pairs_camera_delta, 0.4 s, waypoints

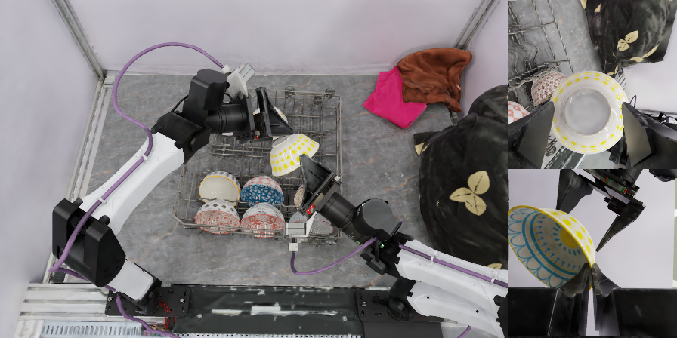R 104 -15 786, -77 -61 18, -3 -25 -97, 4. L 50 -83 822, 84 -13 52, 52 -7 -85, 73. Camera 978, -2 -48 -88

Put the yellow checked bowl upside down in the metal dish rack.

R: grip=-4 | L: position x=+6 y=+10 z=+2 rotation rx=-1.0 ry=+0.3 rz=+0.5 grip=+1
